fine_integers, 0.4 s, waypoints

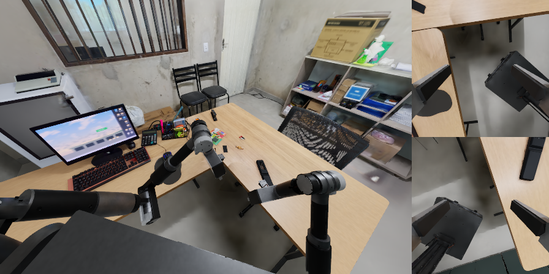R 439 -144 174, 27 14 -95, 44 -90 -1, 82. L 496 61 221, 15 -20 -97, -78 -62 1, 82. Base. Head 14 43. Camera 139 20 766, 71 18 -68, 24 -97 0
43852,-14386,17370,-29510,-6869,-4543,8200,49625,6139,22055,27084,-13010,3462,8200,0,0,0,2497,7483

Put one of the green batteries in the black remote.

43876,-14386,17395,-29616,-6883,-4360,8200,49689,6098,22026,27068,-12905,3399,8200,1861,470,-229,2481,7454
